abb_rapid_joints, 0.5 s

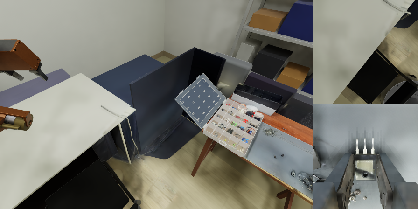R joints 112 -88 -14 -105 -6 118 15, 356 -711 12, 0 1 -100, -98 -21 0, 15. L joints 12 69 -86 -110 -48 148 -47, 606 457 408, 34 -2 -94, -1 -100 2, 84. Base. Camera 163 -3 728, 70 1 -72, 1 -100 0
T_ROB_R: MoveAbsJ [112.4,-88.1,-13.8,-104.7,-5.7,118.5,15.2], vmax, fine, tool0;
T_ROB_R: g_MoveTo 14.6;
T_ROB_L: MoveAbsJ [12.2,68.7,-85.6,-110.3,-47.6,147.6,-47.3], vmax, fine, tool0;
T_ROB_L: g_MoveTo 83.9;
Set_base [0.0,0.0,0.0];

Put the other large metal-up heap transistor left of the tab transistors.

T_ROB_R: MoveAbsJ [114.8,-84.3,-16.6,-110.6,-7.3,128.5,16.0], vmax, fine, tool0;
T_ROB_R: g_MoveTo 11.9;
